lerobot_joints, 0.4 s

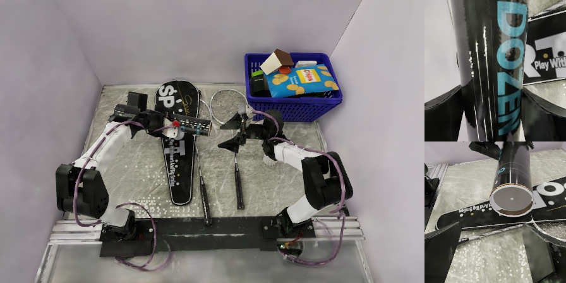R joints 16 90 43 42 -67 1, 308 -54 204, 12 99 -3, 99 -12 -9, 83. L joints -12 86 69 -32 31 91, 388 164 190, 44 -62 -65, -73 17 -66, 65. Camera -173 8 949, 52 -3 -85, -2 -100 2
{"right_j1.pos": 16.2, "right_j2.pos": 89.9, "right_j3.pos": 43.1, "right_j4.pos": 41.8, "right_j5.pos": -67.3, "right_j6.pos": 0.8, "right_grip.pos": 99, "left_j1.pos": -12.4, "left_j2.pos": 86.0, "left_j3.pos": 69.0, "left_j4.pos": -32.4, "left_j5.pos": 30.8, "left_j6.pos": 91.0, "left_grip.pos": 78}

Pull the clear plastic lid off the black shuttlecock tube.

{"right_j1.pos": 16.3, "right_j2.pos": 89.6, "right_j3.pos": 42.6, "right_j4.pos": 42.0, "right_j5.pos": -67.1, "right_j6.pos": 1.3, "right_grip.pos": 100, "left_j1.pos": -12.4, "left_j2.pos": 86.0, "left_j3.pos": 69.0, "left_j4.pos": -32.4, "left_j5.pos": 30.8, "left_j6.pos": 91.0, "left_grip.pos": 29}
